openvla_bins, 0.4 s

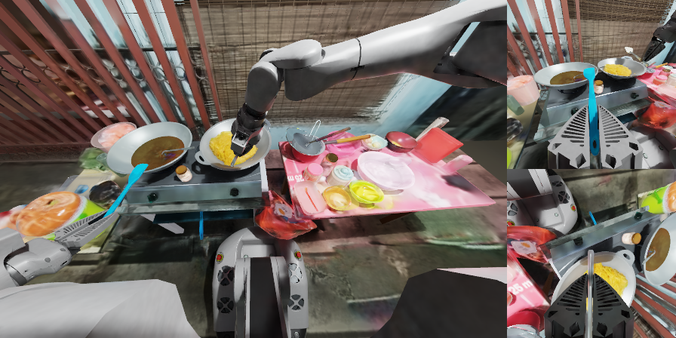R -63 -68 593, -28 38 88, -90 -44 -9, 12. L -464 149 456, 23 -37 90, 96 20 -17, 20. Base. Head 0 54. Camera 619, -1 -60 -80

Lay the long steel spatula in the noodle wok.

112 134 124 129 119 121 0 128 128 128 128 128 128 33 128 128 128 128 128
